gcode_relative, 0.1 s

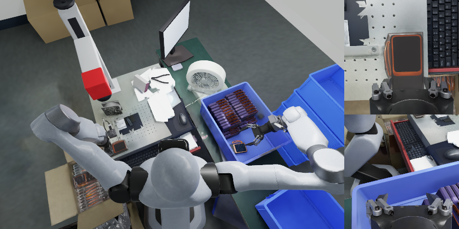R 245 -409 190, -6 66 -75, 100 9 0, 85. L 274 396 30, -1 0 -100, -94 -34 1, 67. Camera -107 8 1214, 46 -2 -89, -6 -100 -1

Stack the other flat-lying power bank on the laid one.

T1 G91 G1 X0.0 Y0.0 Z0.0 A0.0 B0.0 C0.0 S85.9
T2 G91 G1 X0.0 Y0.0 Z0.0 A0.0 B0.0 C0.0 S32.2
